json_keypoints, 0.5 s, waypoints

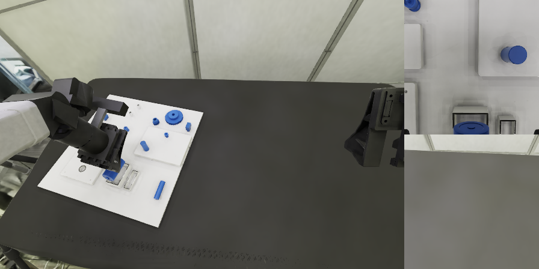R 338 -246 237, 76 1 -65, 2 -100 0, 74. L 371 285 64, 25 -6 -97, -25 -97 0, 29. Camera 161 7 526, 57 8 -82, 4 -100 -6
{"right": {"points": [246.5, -247.7, 315.5, 336.8, -199.7, 237.2, 338.2, -293.2, 237.4]}, "left": {"points": [341.1, 292.9, 179.6, 364.9, 261.5, 63.7, 377.2, 309.0, 63.7]}}

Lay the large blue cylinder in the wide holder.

{"right": {"points": [246.5, -247.7, 315.4, 336.7, -199.7, 237.1, 338.2, -293.2, 237.3]}, "left": {"points": [343.8, 295.0, 169.2, 368.3, 277.1, 52.7, 373.4, 296.5, 52.5]}}
